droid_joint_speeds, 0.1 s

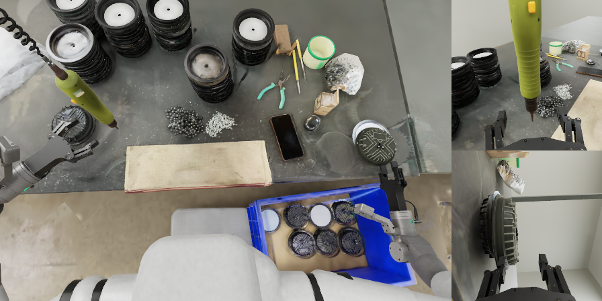R joints 46 106 -116 -91 -8 -14 -72, 300 -576 74, 100 3 0, 0 0 100, 45. L joints 54 54 -64 -119 -68 20 -51, 365 312 237, 69 -71 -14, -71 -70 0, 72. Camera 148 -7 856, 26 -5 -96, -2 -100 5

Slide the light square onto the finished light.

[0.05, -0.07, 0.11, 0.01, 0.06, 0.04, 0.17, 0.37, 0.00, 0.00, 0.00, 0.00, 0.00, 0.00, 0.00, 0.00]
